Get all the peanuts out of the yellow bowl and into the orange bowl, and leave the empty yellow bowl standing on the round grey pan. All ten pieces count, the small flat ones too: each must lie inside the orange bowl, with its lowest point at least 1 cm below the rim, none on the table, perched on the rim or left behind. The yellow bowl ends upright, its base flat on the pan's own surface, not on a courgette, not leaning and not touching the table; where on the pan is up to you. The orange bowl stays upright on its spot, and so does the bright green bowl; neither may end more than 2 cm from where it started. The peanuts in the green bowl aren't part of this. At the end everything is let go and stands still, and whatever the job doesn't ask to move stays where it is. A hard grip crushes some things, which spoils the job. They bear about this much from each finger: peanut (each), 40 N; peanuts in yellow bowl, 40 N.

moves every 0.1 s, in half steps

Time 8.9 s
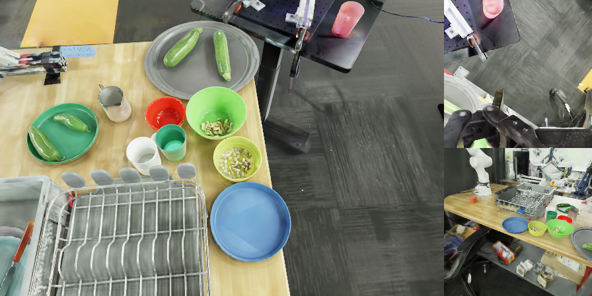C563 R565557405528596499565480427088e573504522

R487518482503490502460
R474536462507480504460
R452568431514464511460
R436592404519450515466
R426610382525440516476
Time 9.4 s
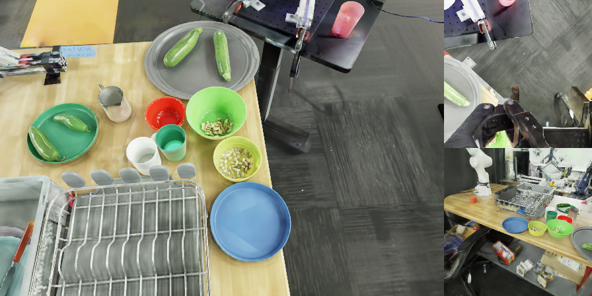C563 R558566398521597508578488438053e569498510

R423620368531432515485
R422626362532428516495
R421628359532426516500
R423630360531426515500
R426630363531426515500
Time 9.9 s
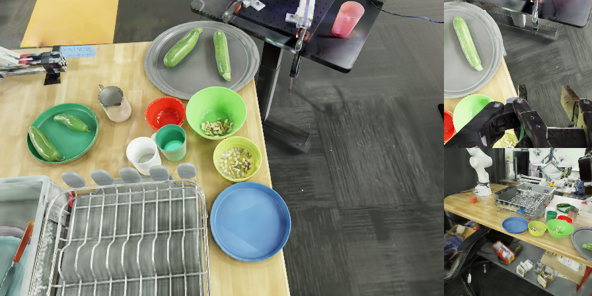C563 R542591377499595532597509477043e554494471

R429634366531426515500
R431636370531426515500
R435642375530426517500
R437648379530426517500
R440654386528428516500
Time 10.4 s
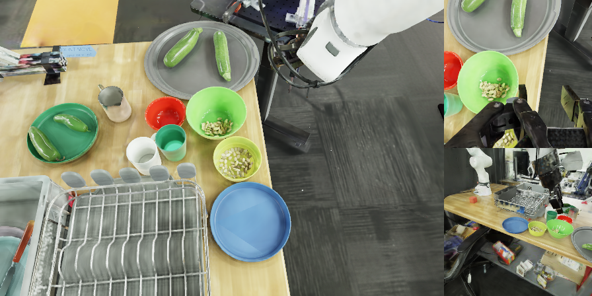C563 R529619357469585542594520527043e545507438

R443658392528430516500
R447654404526436515500
R452648415524442515500
R465618432515460510500
R474590448508476505500
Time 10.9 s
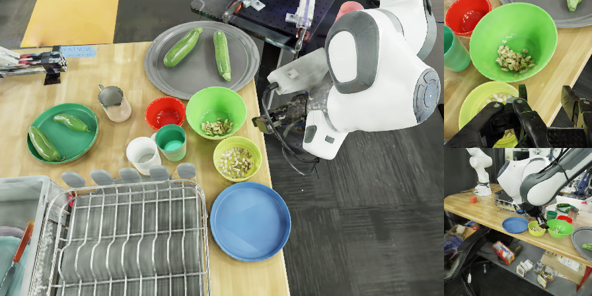C563 R521648344448576539576521561043e543527418

R482544462503488502500
R485512471502492501500
R489494476499494502500
R492488483
R493490488
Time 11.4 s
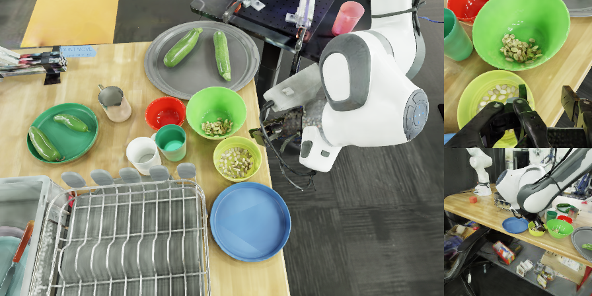C563 R520652341447576538575520563043e543533414

R494492491
R494494494
R496496495
hold
hold
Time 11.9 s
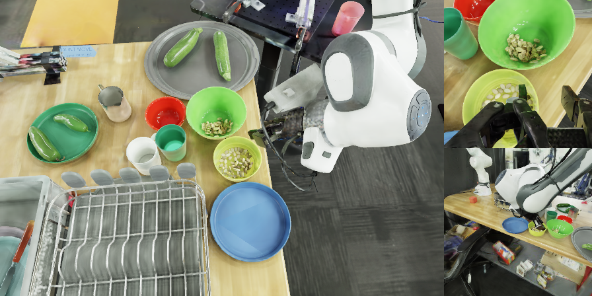C563 R519651340445575538573521565043e544533414

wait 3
R496522500
R488544497
R484564495
R484580495
R489576491
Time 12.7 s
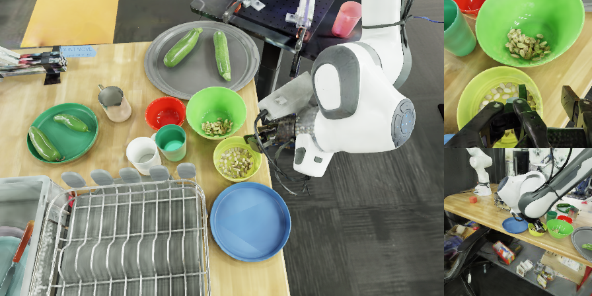C563 R517657340445575537573521565043e544536412

R495564490
R498552489
R499542487
R499528490
R501518491
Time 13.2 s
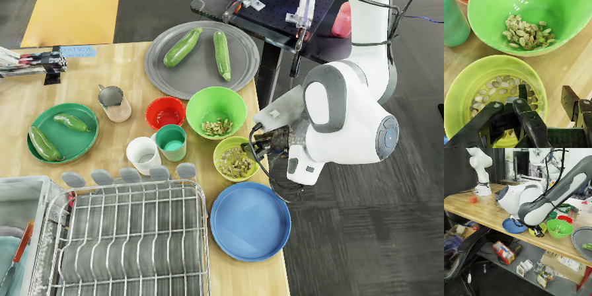C563 R516666339445575538573520566043e543542409

R502512494
R503508495
R502508497
R503508499
R503508499499504502460
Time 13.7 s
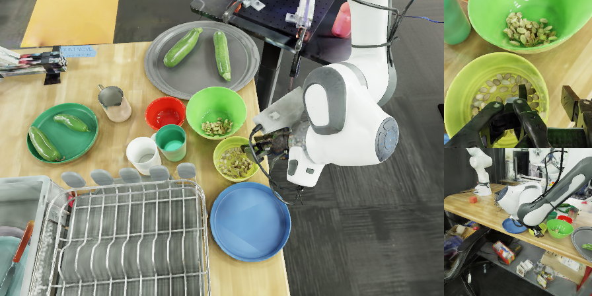C563 R516667338445575537573520566041e543543409

R502506501499502502460
R500504500499502502460
R500500500500502500470
R500498500500500500479
R500496500500500500489
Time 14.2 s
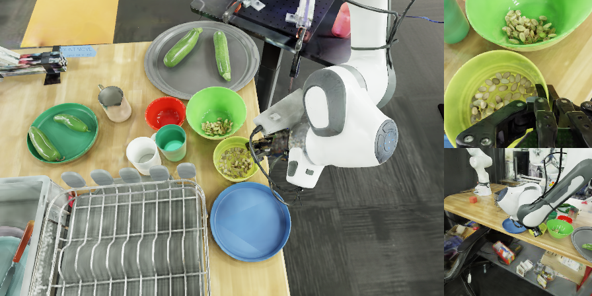C563 R516668338445575537573521565006e543544409

R501498503500500500494
R501498503500500500495
R501498503500500500495
hold
hold
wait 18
